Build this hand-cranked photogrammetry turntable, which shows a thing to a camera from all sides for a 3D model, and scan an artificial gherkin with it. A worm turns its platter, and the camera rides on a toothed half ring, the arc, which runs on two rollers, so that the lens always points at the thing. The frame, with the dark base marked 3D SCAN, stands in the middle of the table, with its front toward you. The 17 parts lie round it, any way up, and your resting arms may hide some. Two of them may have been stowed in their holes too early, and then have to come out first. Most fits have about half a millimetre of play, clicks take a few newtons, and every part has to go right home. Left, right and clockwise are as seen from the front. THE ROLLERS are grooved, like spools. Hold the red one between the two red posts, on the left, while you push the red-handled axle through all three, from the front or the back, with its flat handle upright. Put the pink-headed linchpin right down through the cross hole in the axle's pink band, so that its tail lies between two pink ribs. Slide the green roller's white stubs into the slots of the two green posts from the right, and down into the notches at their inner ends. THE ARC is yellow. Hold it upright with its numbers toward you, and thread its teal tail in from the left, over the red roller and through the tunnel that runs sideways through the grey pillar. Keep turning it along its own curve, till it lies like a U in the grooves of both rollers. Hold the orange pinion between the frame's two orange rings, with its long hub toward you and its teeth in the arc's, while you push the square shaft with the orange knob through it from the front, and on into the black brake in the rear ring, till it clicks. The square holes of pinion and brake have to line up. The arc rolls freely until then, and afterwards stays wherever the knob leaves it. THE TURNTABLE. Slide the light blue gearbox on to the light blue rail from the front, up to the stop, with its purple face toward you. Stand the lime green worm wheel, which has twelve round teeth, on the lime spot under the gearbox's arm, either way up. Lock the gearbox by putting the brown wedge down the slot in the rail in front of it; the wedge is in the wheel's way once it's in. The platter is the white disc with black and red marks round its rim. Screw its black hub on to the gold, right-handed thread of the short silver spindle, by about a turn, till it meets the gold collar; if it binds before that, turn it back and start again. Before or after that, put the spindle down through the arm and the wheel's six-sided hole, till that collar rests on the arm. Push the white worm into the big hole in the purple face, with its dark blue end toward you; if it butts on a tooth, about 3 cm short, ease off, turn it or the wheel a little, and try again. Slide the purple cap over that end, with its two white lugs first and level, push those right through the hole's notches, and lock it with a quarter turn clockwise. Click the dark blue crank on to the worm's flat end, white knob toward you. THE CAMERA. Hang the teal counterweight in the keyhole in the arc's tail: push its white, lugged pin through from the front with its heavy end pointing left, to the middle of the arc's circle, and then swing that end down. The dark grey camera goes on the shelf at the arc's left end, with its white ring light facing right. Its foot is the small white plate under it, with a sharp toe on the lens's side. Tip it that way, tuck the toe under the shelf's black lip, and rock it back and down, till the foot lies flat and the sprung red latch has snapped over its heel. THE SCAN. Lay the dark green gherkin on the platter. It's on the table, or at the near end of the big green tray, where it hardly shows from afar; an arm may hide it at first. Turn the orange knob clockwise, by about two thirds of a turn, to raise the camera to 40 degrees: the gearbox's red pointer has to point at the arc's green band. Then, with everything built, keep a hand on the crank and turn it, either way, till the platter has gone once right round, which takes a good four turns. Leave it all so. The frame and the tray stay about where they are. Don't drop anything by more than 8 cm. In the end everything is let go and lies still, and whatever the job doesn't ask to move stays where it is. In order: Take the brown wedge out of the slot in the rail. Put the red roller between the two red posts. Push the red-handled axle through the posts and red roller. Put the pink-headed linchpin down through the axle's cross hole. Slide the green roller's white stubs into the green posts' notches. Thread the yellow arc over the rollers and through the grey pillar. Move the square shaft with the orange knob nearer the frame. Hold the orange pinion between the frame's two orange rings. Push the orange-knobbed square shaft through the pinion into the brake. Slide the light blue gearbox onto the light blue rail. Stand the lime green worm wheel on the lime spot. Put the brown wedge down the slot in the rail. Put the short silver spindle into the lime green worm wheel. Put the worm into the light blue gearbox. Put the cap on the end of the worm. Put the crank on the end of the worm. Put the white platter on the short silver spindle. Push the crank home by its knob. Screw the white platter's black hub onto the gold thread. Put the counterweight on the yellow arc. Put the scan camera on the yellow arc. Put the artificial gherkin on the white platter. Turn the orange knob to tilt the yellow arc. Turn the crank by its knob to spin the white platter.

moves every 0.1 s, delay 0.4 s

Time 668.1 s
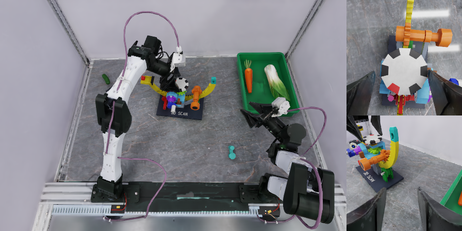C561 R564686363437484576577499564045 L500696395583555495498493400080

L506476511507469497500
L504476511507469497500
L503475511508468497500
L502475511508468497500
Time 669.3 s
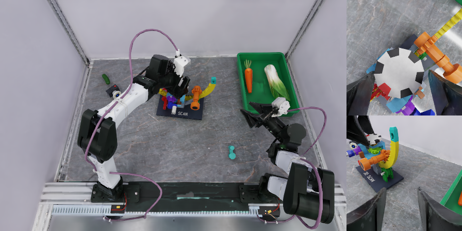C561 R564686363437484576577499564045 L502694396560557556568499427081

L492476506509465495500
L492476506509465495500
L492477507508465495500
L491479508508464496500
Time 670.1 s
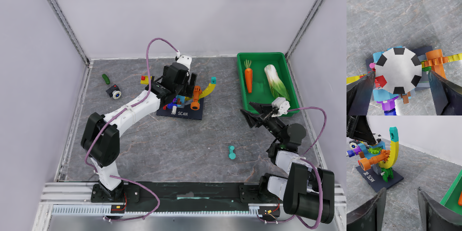C561 R564686363437484576577499564045 L502691396522555581596502473081

L490492500506465498500
L490493499506465499500
L490495497505466499500
L484497496505465502500
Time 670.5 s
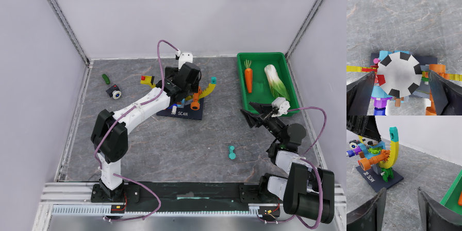C561 R564686363437484576577499564045 L502690398498554584600503501081

L479496497505472504500
L476495496505480506500
L476494495505487506500
L481494497505491506500
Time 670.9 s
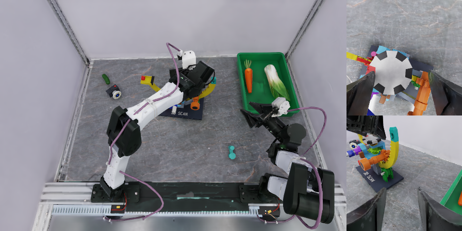C561 R564686363437484576577499564045 L505690398478554581596498527081

L486493499505493505500
L488492500505495505500
L490492501505496505500
L493492503505497504500
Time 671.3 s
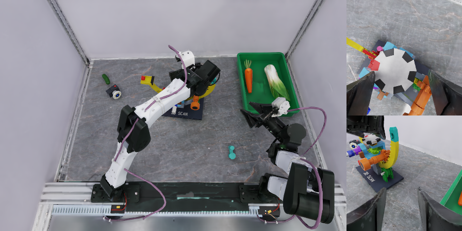C561 R564686363437484576577499564045 L503691397468554578592499539081

L495493502505498503500
L497495502503498502500
L499497501
L500497501
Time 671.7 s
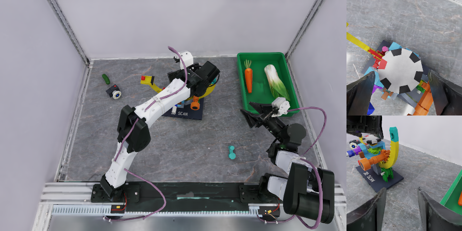C561 R564686363437484576577499564045 L500690397464552577591501542081

L501498501
hold
hold
hold
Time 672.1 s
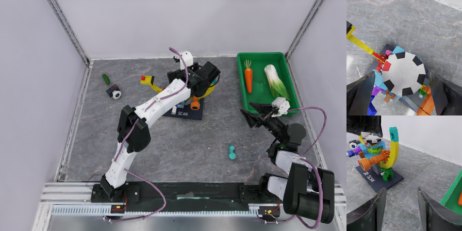C561 R564686363437484576577499564045 L499689397461549578590502544081

hold
L501503500
L500503500
L501503500
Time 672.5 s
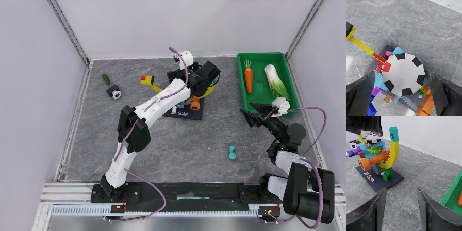C561 R564686363437484576577499564045 L499688398461549578590501544081

L501503500
L500503500
hold
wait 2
L499502501498500499500
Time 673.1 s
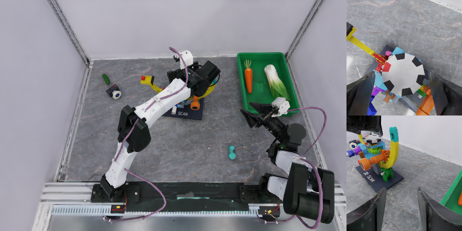C561 R564686363437484576577499564045 L499689398461549578590502544081

L498504502497499499500
L498506502495498499500
L500507501494498499500
L499509500493498499500
L496510499494498499500
L494509499495498500500
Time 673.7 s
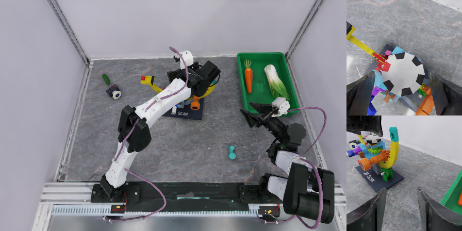C561 R564686363437484576577499564045 L500689398461550578590502544081

L494508499497498500500
L494508501
L495508502
L496510501498500500500
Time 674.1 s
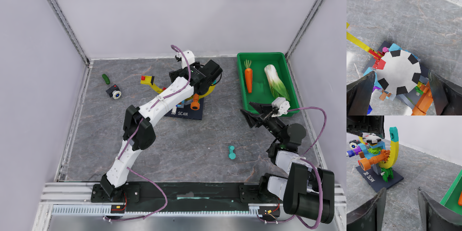C561 R564686363437484576577499564045 L501691398461553575590503544081

L498511500
L498510500
L499505502
L499502502
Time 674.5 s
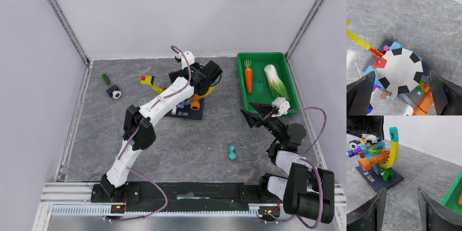C561 R564686363437484576577499564045 L501692397460554574589504545081

L499498502501500497500
L499496502501500497500
L499495502501500497500
L499495502501500497500
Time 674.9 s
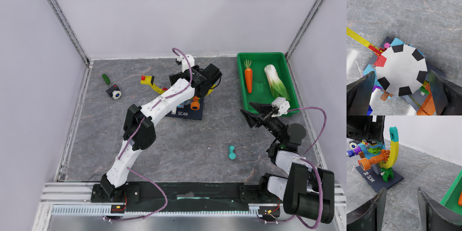C561 R564686363437484576577499564045 L501696397459554573589507545081

L498494501
L497493501
L497491501
L497491501
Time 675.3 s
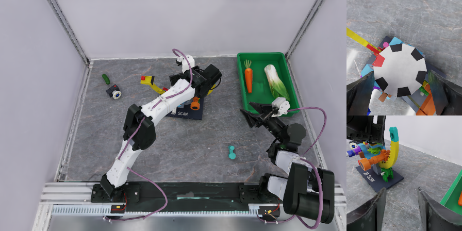C561 R564686363437484576577499564045 L501697397460555573589506545081

L498494501
L500498500
hold
hold
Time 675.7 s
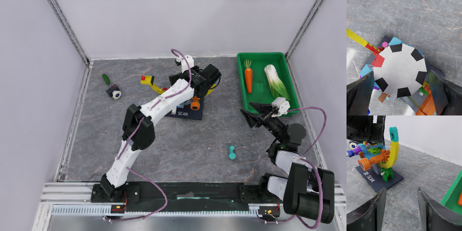C561 R564686363437484576577499564045 L500696397461555574589504545081

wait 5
L500501500499500501495
L500502500499500501495
L500501500499500501493
L500502500499500501493
L500503500499500501493
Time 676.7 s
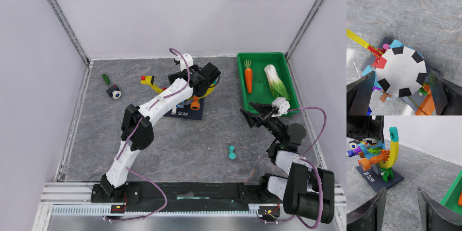C561 R564686363437484576577499564045 L500695397461555574589503545079

L500504500499500501493
L501504500499500501493
L501504500499500501495
L501504500500500501506
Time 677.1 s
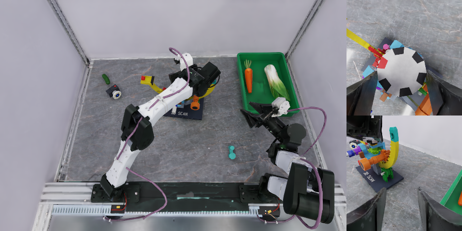C561 R564686363437484576577499564045 L500694397461555574589502545071

L500504500
L500504500
L500504500
L500504500
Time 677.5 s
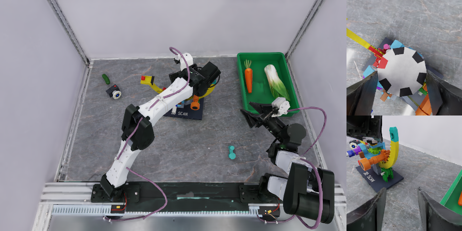C561 R564686363437484576577499564045 L500694397461555574589503545071

L501504500
L500504500
L500504500
L500504500
L500504500
L500504500
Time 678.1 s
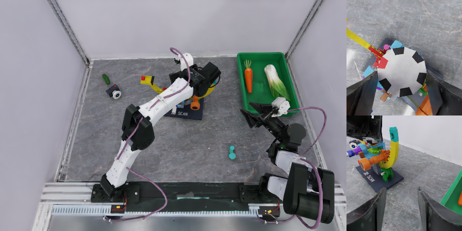C561 R564686363437484576577499564045 L500694397460554574589503545071

L500504500
L499504501499507498500
L498504502499513498500
L499504502500519497500
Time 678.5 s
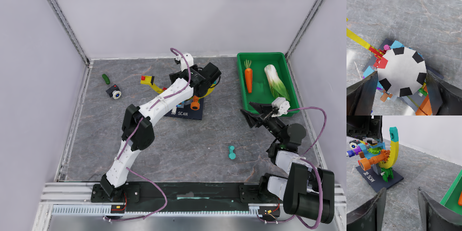C561 R564686363437484576577499564045 L500694397460553574589503545071

L501503503498523498500
L501503503498525500500
L502503503498527501500
L501503503498527501500
L502503503498528501500
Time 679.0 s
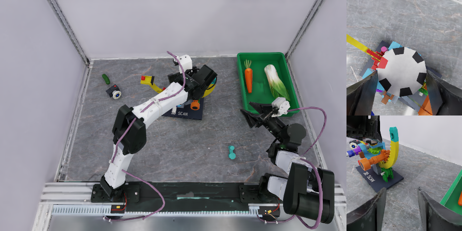C561 R564686363437484576577499564045 L500694397471552581594498534071

L502503502498528501500
L502503502499528501500
L502503502499528501500
L501503502500527501500
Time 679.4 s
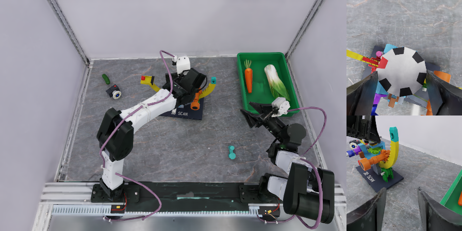C561 R564686363437484576577499564045 L500694397491551585599498512071

L502503501500527501500
L501503501501527501500
L501503501501527501500
L501502500501528501500
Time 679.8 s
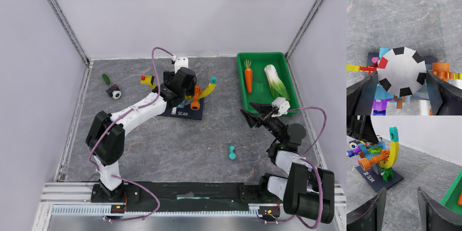C561 R564686363437484576577499564045 L500694397512551585599498488071

L501502500502528501500
L501502500502528501500
L501502500502527501500
L502502499501527501500
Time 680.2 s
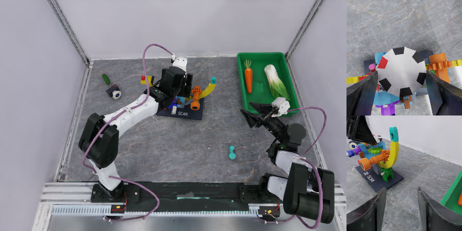C561 R564686363437484576577499564045 L501694397532551580594497465071

L501502499501527501500
L502502499501527501500
L502502499501528501500
L502502499501528501500
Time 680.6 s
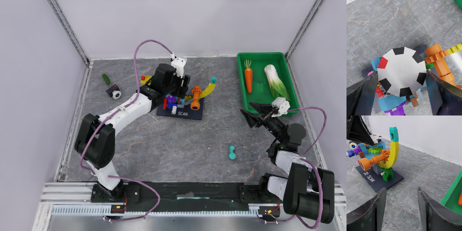C561 R564686363437484576577499564045 L501694397550550570582497443071

L501502499500528501500
L501502499500527501500
L501501498501527501500
L501501498501527501500
